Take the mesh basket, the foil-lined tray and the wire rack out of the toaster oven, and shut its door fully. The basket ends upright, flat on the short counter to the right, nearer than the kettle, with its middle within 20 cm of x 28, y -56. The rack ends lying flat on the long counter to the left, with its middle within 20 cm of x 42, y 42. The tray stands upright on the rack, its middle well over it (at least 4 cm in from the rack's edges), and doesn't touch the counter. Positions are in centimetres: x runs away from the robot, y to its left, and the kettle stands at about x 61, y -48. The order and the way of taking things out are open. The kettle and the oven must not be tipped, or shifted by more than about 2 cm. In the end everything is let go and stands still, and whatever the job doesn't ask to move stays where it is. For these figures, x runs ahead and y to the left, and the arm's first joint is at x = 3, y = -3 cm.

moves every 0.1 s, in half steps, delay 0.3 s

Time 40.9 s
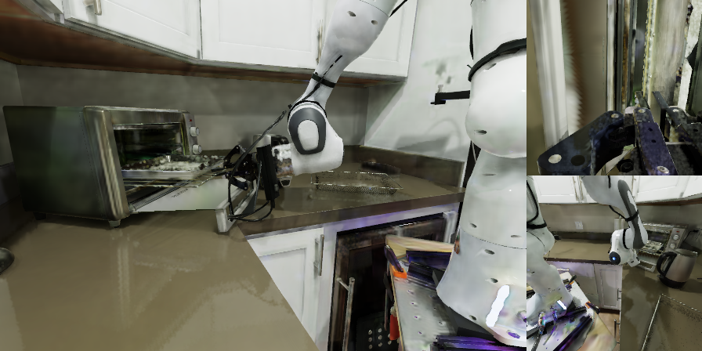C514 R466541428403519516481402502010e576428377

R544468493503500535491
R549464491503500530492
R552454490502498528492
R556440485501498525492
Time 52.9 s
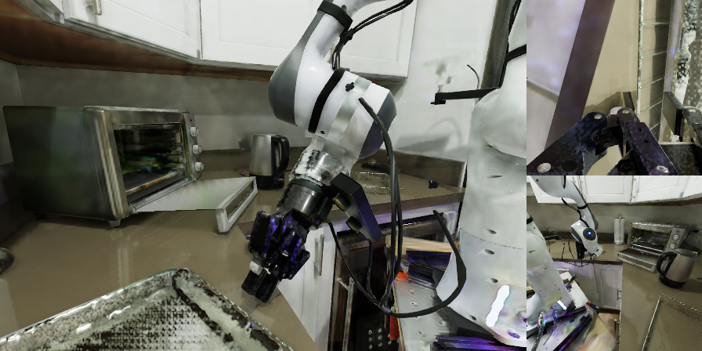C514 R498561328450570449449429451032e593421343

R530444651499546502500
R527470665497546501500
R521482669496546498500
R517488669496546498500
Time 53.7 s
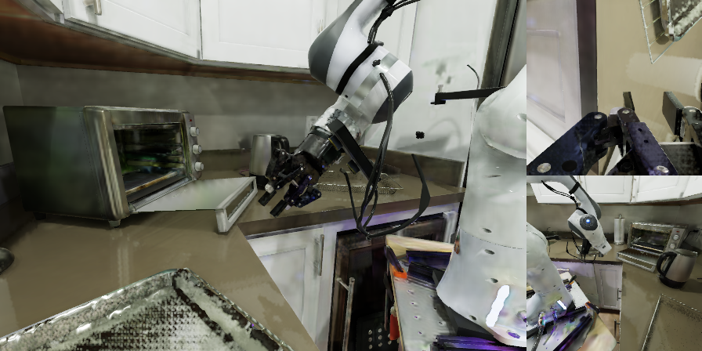C514 R503544368433569472435428475032e615422335

R498500671494544495500
R497504673494544495500
R484522668494542495500
R468540663496540496500
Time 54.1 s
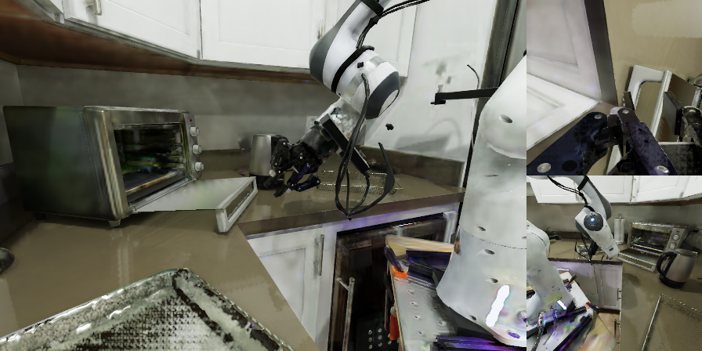C514 R505542391429569486432428490032e610421338

R446570645496536496500
R426596631497530496500
R439586592497520496500
R458564562499514497500
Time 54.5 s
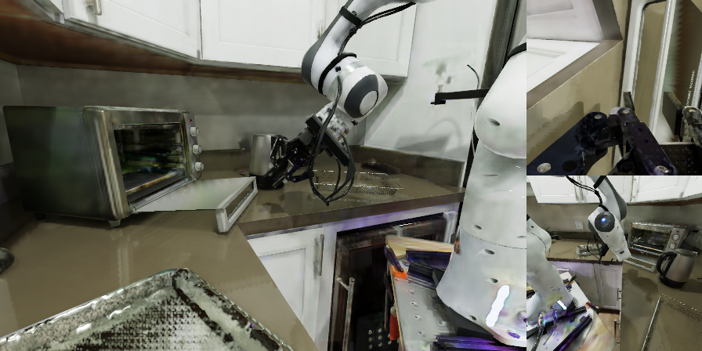C514 R504543414428569499431428505032e600420349

R478536540501508498500
R489510526503508499500
R493494519504506502500
R495488515504506502500
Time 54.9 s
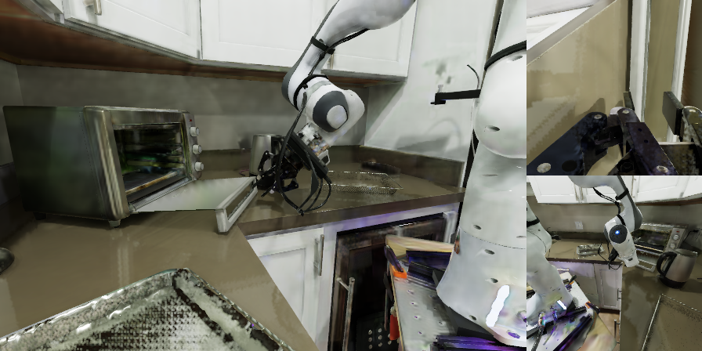C514 R497554425429571503430430512032e586422363

R497492510
R500494504
hold
hold
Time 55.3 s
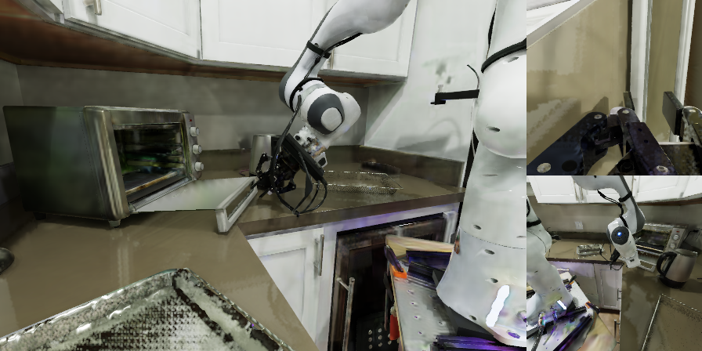C514 R496555428430571505430430513032e584423366

hold
hold
hold
hold
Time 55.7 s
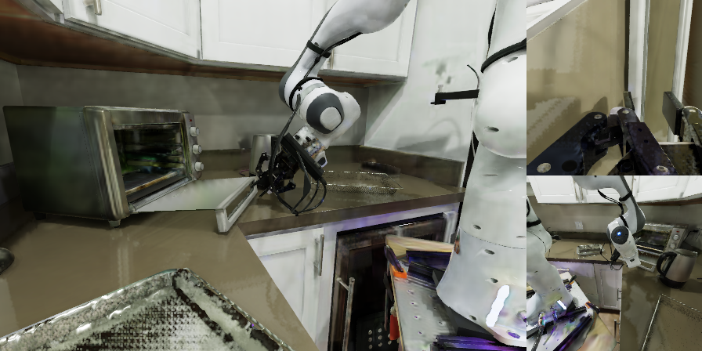C514 R496555428430571506430429513032e584423366

R479518501
R458540504
R452548503
R453556506
R468548506
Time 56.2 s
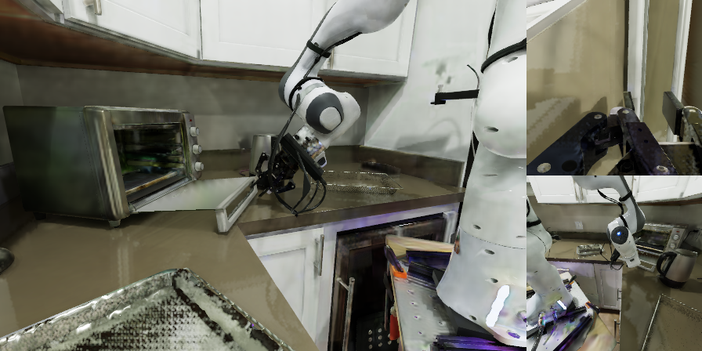C514 R495555428429570506431429513032e583423366

R500500500500500500500
R500500500
R502494501
R502494501
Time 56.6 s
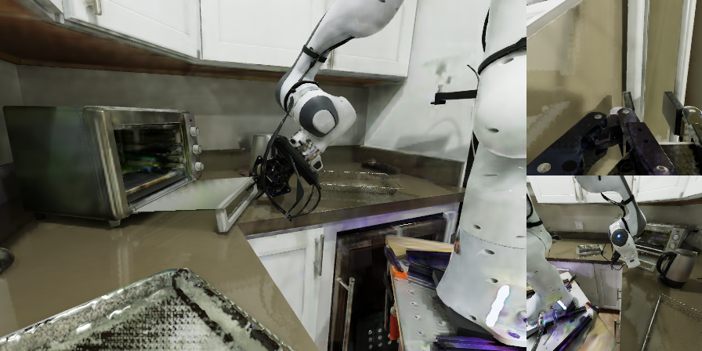C514 R492557428429570507431429513032e581424368

R503496499
R501496498
R505500498
R510506498496498498500
R505510498
R501514498
R495518497
R492522498
R487526500
